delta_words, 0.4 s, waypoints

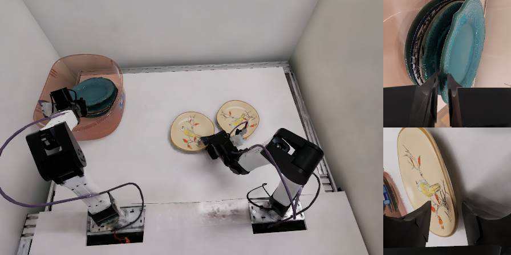R 67 911 435, -26 59 77, 42 78 -46, 43. L -476 833 575, -38 68 63, -4 -69 72, 10. Camera 940, 0 87 49, 100 0 0

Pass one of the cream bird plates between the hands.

R left 3 down 3 away 2 ccw 1 tipright 1 close 1 L right 6 down 27 near 12 tipnear 7 tipright 1 close 2
